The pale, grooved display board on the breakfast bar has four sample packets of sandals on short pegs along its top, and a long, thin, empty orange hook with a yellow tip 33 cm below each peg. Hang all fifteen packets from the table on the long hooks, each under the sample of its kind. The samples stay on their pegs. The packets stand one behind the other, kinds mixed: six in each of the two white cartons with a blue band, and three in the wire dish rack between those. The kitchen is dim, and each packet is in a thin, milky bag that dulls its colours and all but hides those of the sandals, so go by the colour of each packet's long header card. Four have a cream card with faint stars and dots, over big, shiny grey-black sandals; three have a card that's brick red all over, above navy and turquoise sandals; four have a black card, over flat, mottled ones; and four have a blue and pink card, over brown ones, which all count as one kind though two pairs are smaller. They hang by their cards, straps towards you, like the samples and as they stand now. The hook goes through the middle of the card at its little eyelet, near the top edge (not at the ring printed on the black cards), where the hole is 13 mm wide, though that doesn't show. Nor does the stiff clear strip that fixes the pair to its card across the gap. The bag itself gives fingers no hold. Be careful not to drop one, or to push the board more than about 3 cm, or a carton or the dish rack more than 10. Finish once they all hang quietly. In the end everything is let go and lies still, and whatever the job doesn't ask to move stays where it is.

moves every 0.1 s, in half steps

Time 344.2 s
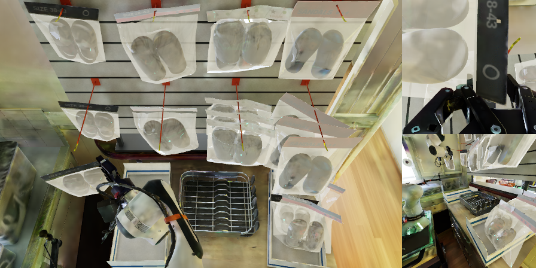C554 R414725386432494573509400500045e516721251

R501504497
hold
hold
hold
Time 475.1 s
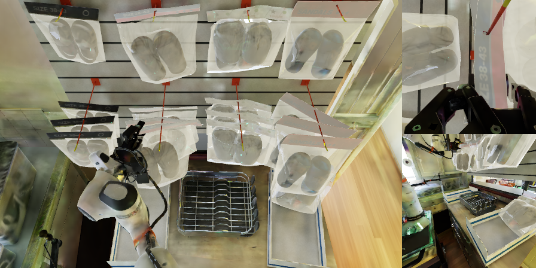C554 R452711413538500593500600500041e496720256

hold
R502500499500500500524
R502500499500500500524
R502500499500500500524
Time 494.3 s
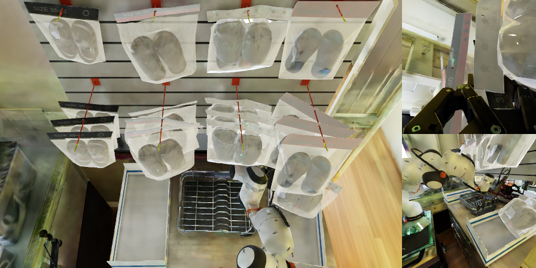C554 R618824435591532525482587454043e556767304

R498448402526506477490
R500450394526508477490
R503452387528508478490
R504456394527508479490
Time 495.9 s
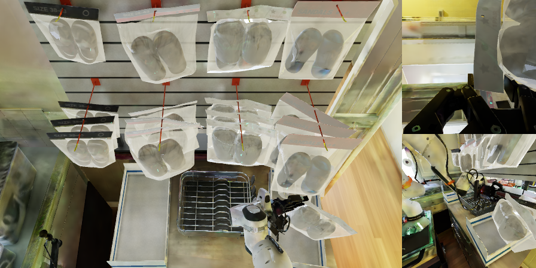C554 R620807383597508523491600501043e542733271

R500376420501502483490
R488376444498500478490
R479390466498498478490
R479364473499498479490
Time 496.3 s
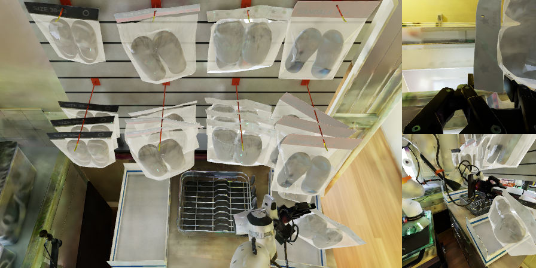C554 R621799372597511523489599500043e517723270

R482328476500500477490
R484334489502500473490
R476356508505498473490
R475350516506496480490
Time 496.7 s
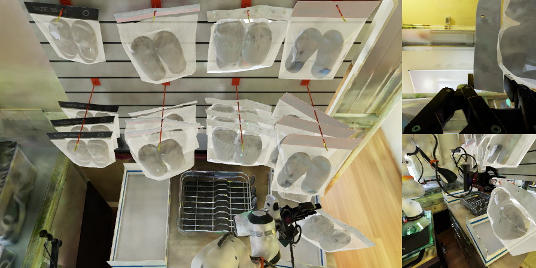C554 R621786367597506522494600499043e494723275

R479338515505496485490
R486356516504498488490
R482338521500496486490
R476330522497496488490
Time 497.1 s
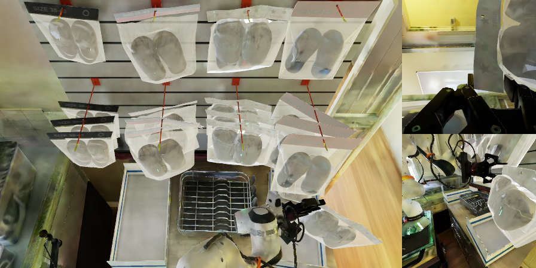C554 R620771366598505522495600502043e485725274

R478358521495496489490
R464352522497494488490
R450352522495494489490
R428346524495492489490
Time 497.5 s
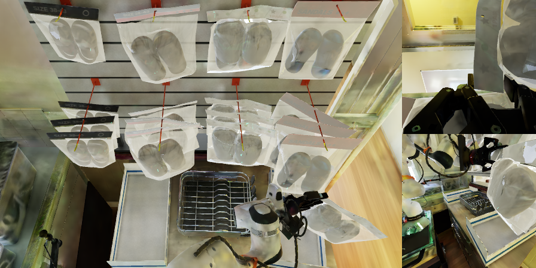C554 R617757366597505523494600502043e478726272

R437370523495494489490
R424372522496492486490
R406380519495492489490
R383378521494490490490
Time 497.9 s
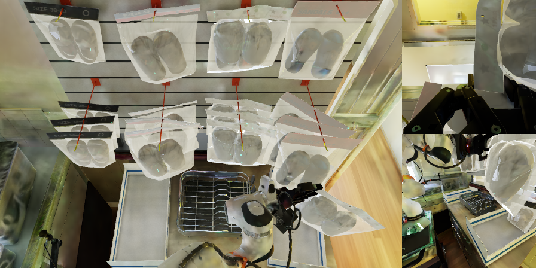C554 R607743368597504526495600503043e471728268

R365378518494490490490
R394404512494492490490
R393408506494492490490
R431434499494496490490
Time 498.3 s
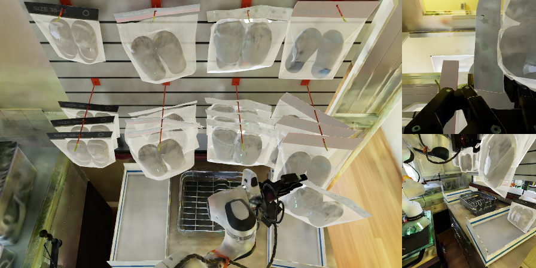C554 R591732371595503531496600503043e463730260

R456450497495498492490
R479462497493502493490
R489468497493502493490
R493468500493502493490
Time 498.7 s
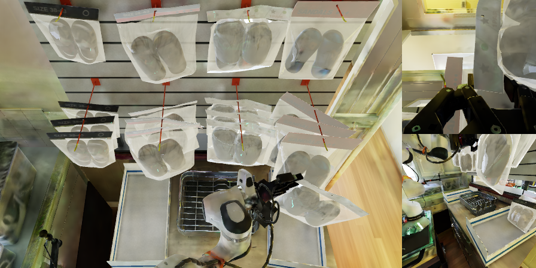C554 R589731370595502532497600502043e461731258

R491466501493502493490
R489468502496502493490
R492474505497502495490
R496482505
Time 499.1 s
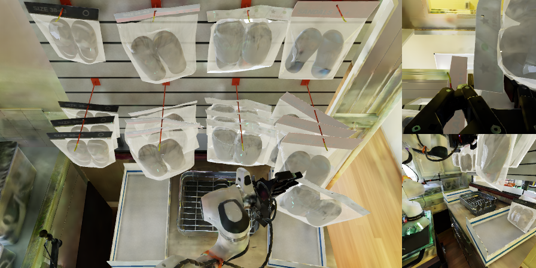C554 R587727370595500531500600500043e460731257

R500492504
R504500502
R504504502
R504504502
R502504503
R502504503
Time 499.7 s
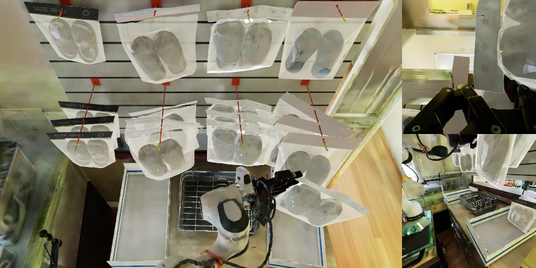C554 R587726370595500531500600500043e461731257

R502502503
hold
hold
R495498503e501500497
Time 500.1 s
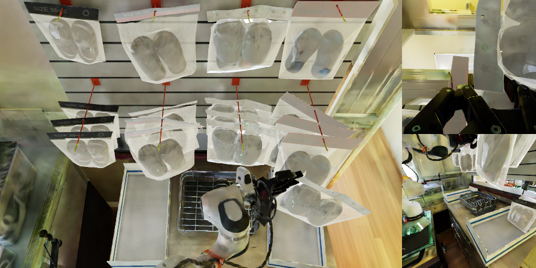C554 R587727370595500531500600500043e461731256

R486494504502498499490e501500490
R469490507501496497490e501498476
R453484511501492497490e505496459
R436478511502490496490e509494443
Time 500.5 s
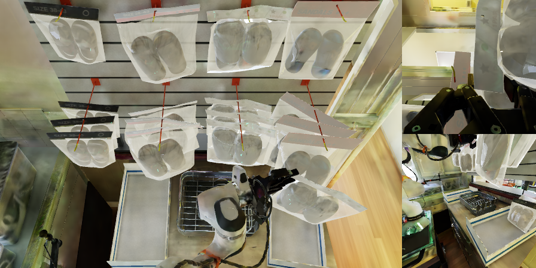C554 R583725372595499533500600501043e461731253

R424474510502488496490e517492428
R414474509501486494490e526492418
R404476508501484494490e535492409
R400480506500482496490e547492405
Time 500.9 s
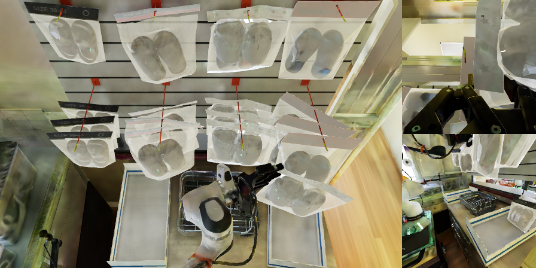C554 R569720374592497539502600503043e465730242

R396486504500480496490e557492403
R395488502500480496490e570492404
R395494502500478496490e581492411
R396498504498478497490e591492419
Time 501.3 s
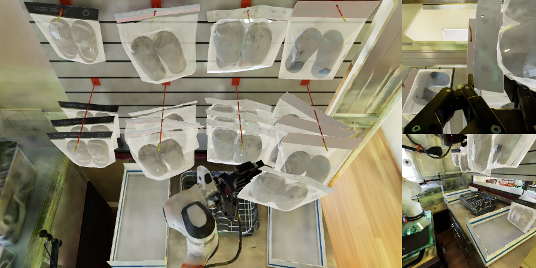C554 R552716375588496548502600504043e475728229

R398502503498478497490e600494430
R401504503498478497490e606494443
R403508507497478495490e609496455
R407512506497478495490e609496467
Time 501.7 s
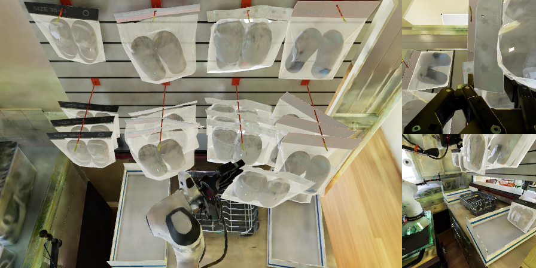C554 R536716376583497556501600503043e489727221

R410514507497478495490e608498480
R415516508497478495490e602498490
R420516508496480493490e595500497
R427516508496482493490e585500504
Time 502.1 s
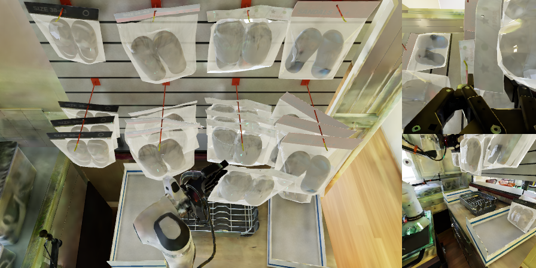C554 R524719377577499564501600501043e503727220

R435514505497482492490e574500508
R445510506499484494490e562502508
R457508503500488493490e550502509
R471504502500490493490e535502507
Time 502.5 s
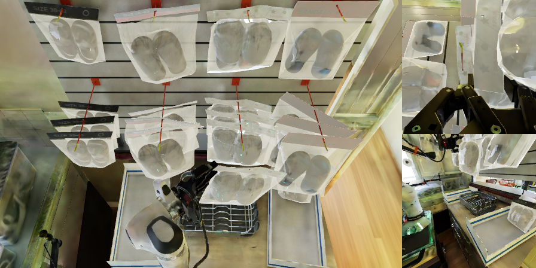C554 R516721377573500568501600499043e512727221

R480500503502494492490e523502502
R489498502503494493490
R494496501503496493490
R494496501503496493490
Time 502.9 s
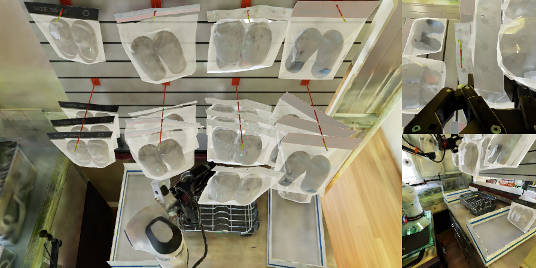C554 R515721378573500568501600498043e513726222

R493494500503496493490
R493494500503496493490
R494496499504496495490
hold
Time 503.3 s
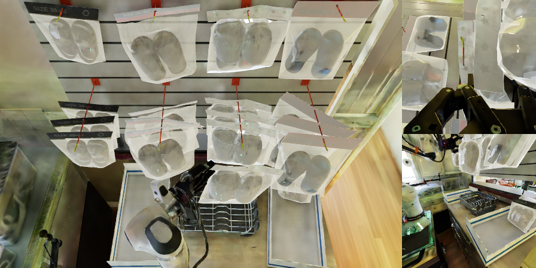C554 R514721378572498569504600499043e514726222

hold
R500500496
R500500496
hold
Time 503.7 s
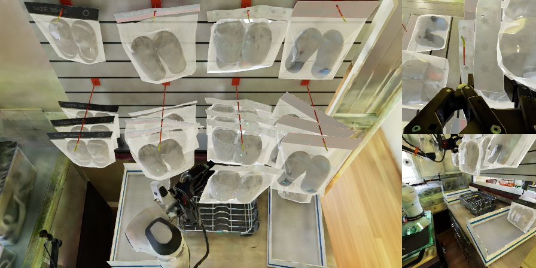C554 R514721378572497570504600500043e514727222

hold
hold
hold
hold
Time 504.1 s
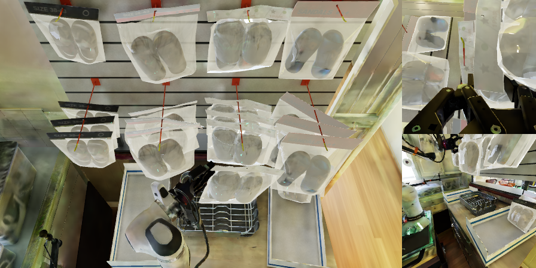C554 R514721377572497570504600500043e514727222

hold
R489484512
R480468522
R468446539
R460430553
R468444555
